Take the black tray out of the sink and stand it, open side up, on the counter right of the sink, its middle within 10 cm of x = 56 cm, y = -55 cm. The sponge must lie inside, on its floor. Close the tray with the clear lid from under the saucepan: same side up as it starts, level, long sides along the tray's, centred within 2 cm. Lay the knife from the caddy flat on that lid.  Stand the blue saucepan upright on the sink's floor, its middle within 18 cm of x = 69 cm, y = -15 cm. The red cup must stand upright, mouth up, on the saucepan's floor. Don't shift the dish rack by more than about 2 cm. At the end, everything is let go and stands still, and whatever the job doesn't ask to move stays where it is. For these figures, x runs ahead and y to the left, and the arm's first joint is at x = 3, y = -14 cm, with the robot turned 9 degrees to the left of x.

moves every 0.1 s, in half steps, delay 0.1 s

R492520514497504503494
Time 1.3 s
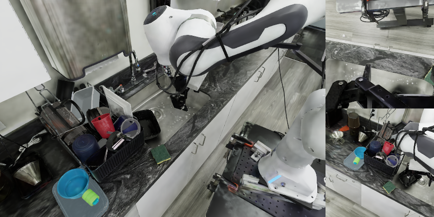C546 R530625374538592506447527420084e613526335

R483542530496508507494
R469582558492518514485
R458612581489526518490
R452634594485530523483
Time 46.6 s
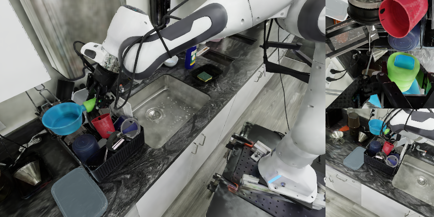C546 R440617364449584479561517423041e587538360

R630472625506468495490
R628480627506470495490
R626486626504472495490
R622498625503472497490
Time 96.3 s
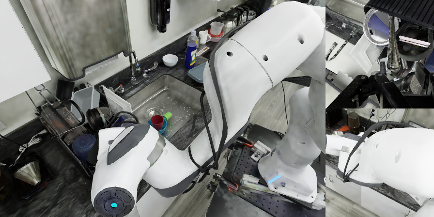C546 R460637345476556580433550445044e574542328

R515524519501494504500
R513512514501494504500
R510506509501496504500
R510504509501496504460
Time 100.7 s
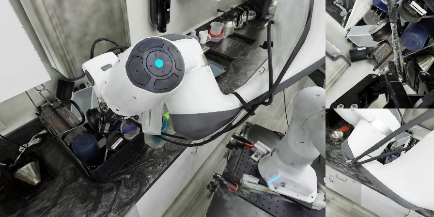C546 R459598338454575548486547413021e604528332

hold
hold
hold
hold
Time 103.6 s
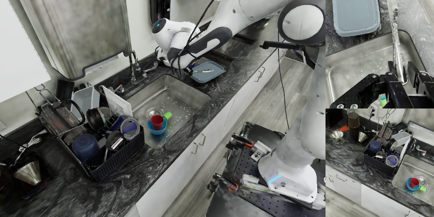C546 R539649456546583531547507412021e588539363

R577568679511480468490
R573568673513480470490
R568570668513482470490
R556572652512482474490
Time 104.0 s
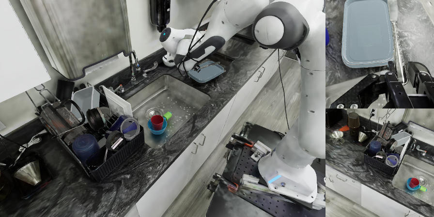C546 R554658478556574537553502415021e583547374

R547574639511484476490
R527582608511486482490
R512586582510488488490
R496578557509488492490
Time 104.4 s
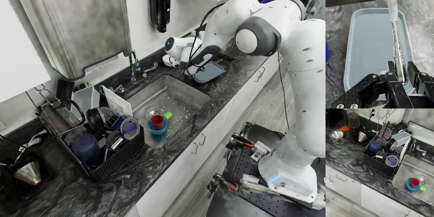C546 R564669493562568540556498417021e578558383

R488568542510490495490
R484548535509492496490
R485532531511492499490
R485516529511494499490
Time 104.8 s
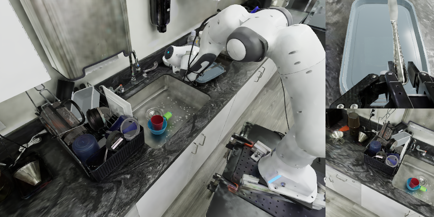C546 R564680496563566541557496418021e575565387

R488508528510494501490
R488502528508494500490
R490502526508494500490
R491502524508494500490
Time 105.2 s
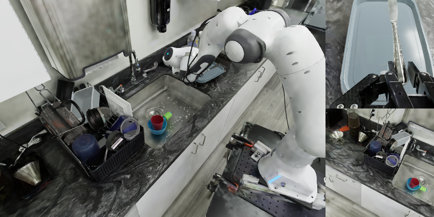C546 R564681496562566542558497418021e574566387

R493504523509494498490
R494504521509494498490
R496504515506496500490
R496502507
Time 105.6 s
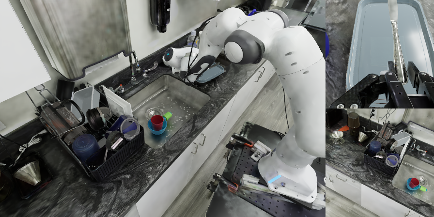C546 R563681499562565545559499419021e574567388

R496498501
R496496499
R497496497
R501496498
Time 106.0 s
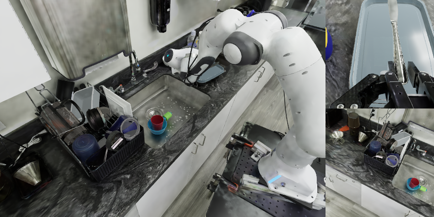C546 R563681500561564546560500420021e574568388

R503498497
R505498497
R503498497
R503500497
R503500497
R503500497
R503500497
R503500497
R503500497
R503500497
R503500497
R503500497
R503500497498500499520
R501498496498500499520
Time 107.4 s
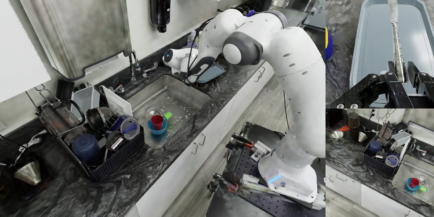C546 R563681500561564546560500420021e573568388

R501498498498500499520
R499498498498500499512
hold
hold
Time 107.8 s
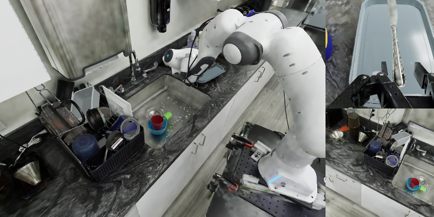C546 R563681500561564546560500420040e573568388

hold
hold
hold
hold
hold
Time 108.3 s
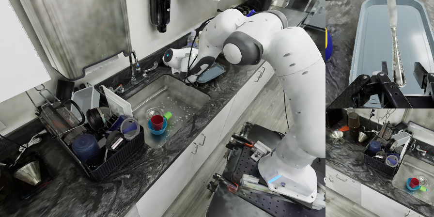C546 R563681500561564546560500420040e573568388

hold
R492476493
R483450487
R480410482
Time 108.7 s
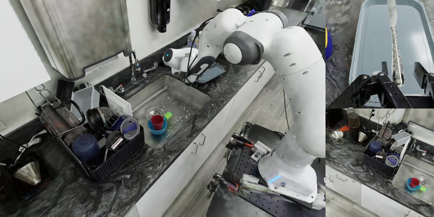C546 R562680499562564546560499420040e574567387

R480382475
R491362472
R503354470
R509378469
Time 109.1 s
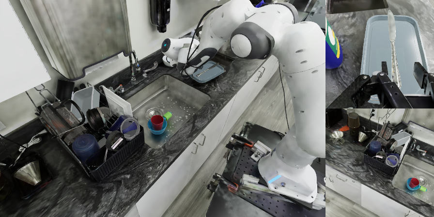C546 R560663499562563547560500420040e577559383

R510406472
R507452475
R504486480
R501506484
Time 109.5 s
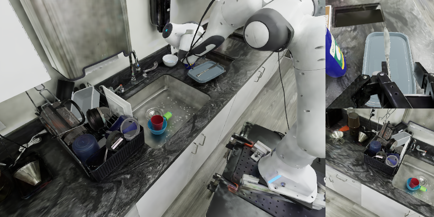C546 R561647497561564547560500420040e582551378

R498514487
R496512491
R496508493
R495506494
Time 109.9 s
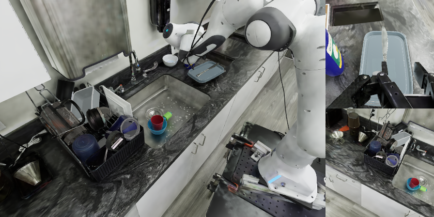C546 R561648495561564546560499420040e582550378

hold
hold
R503500505
R503500505
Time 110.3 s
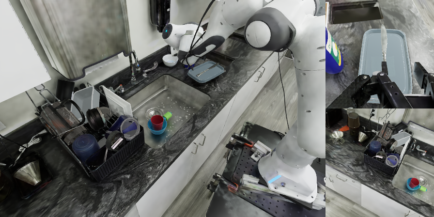C546 R561648494561565545560499420040e582550377

R501502504
R499502504
R497502503
R497504503
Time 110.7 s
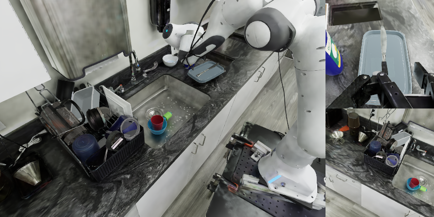C546 R561648495562564545560499420040e582550377

R497504503
R497504503
R497502503
R497502503
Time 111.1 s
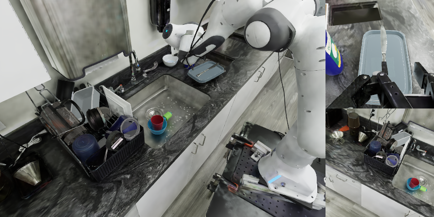C546 R561648495562564545560499420040e582550377

R497502503
R497500503
hold
hold
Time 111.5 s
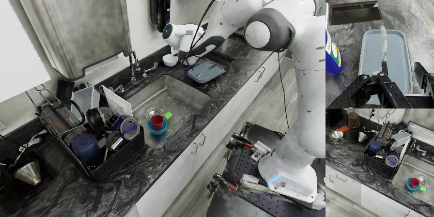C546 R561648495562564546560499420040e582550377

hold
hold
hold
hold
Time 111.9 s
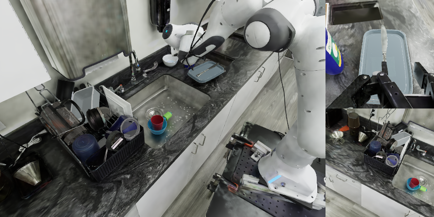C546 R561648495561564546560500420040e582550377

done
